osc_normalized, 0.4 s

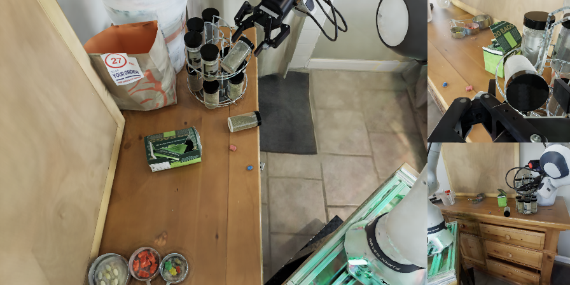R 560 -40 190, -14 92 -36, 99 15 0, 69. Camera 163 399 794, 35 -30 -89, -65 -76 0

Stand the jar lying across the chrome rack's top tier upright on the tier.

[0.000, 0.000, 0.000, 0.000, 0.000, 0.000, 0.68]
